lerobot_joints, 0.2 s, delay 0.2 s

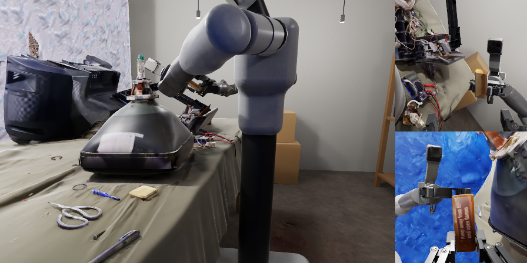R joints -58 39 35 -126 78 36 59, 241 -189 299, 44 90 5, 56 -23 -80, 22. L joints -77 69 100 -128 -125 13 -20, 290 -31 317, 11 -99 -10, -51 -14 85, 72. Camera 102 1006 359, 12 -97 -21, -99 -12 0
{"right_j1.pos": -58.1, "right_j2.pos": 39.0, "right_j3.pos": 35.2, "right_j4.pos": -125.6, "right_j5.pos": 77.8, "right_j6.pos": 36.5, "right_j7.pos": 58.7, "right_grip.pos": 31, "left_j1.pos": -77.4, "left_j2.pos": 68.8, "left_j3.pos": 100.5, "left_j4.pos": -127.7, "left_j5.pos": -125.5, "left_j6.pos": 13.3, "left_j7.pos": -19.6, "left_grip.pos": 99}

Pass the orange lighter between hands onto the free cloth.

{"right_j1.pos": -48.4, "right_j2.pos": 36.6, "right_j3.pos": 21.6, "right_j4.pos": -127.8, "right_j5.pos": 86.3, "right_j6.pos": 35.0, "right_j7.pos": 52.0, "right_grip.pos": 0, "left_j1.pos": -73.2, "left_j2.pos": 55.6, "left_j3.pos": 99.0, "left_j4.pos": -125.6, "left_j5.pos": -124.1, "left_j6.pos": -0.4, "left_j7.pos": -22.2, "left_grip.pos": 100}
